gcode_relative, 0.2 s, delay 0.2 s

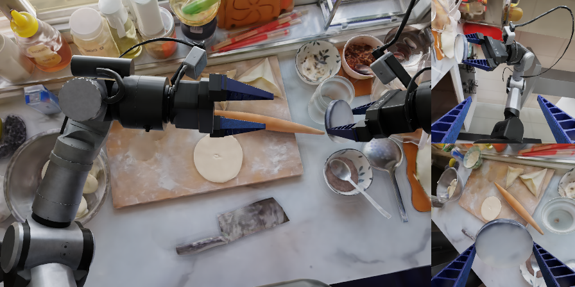R 375 -272 252, 26 62 -74, 45 -76 -48, 84. L 384 -104 378, -20 -98 0, 17 -3 98, 102. Camera 201 8 1013, 22 -4 -97, -18 -98 0

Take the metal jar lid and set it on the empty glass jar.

T1 G91 G1 X1.7 Y-6.6 Z-9.2 A-5.4 B2.7 C-1.7 S43.1
T2 G91 G1 X0.0 Y0.0 Z0.0 A0.0 B0.0 C0.0 S103.2
